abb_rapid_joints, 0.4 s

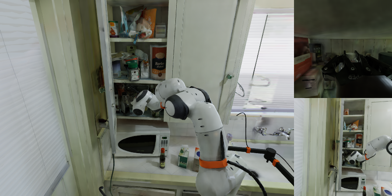R joints 1 28 -5 -90 -133 127 -39, 849 -165 571, 76 -61 22, -63 -78 0, 39. Camera -240 526 978, 77 -52 -37, -55 -83 0
MoveAbsJ [0.9,27.5,-5.2,-89.8,-133.5,127.5,-39.1], vmax, fine, tool0;
g_MoveTo 38.7;

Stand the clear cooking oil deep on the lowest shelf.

MoveAbsJ [1.0,27.2,-5.3,-90.5,-133.6,127.4,-38.9], vmax, fine, tool0;
g_MoveTo 60.0;
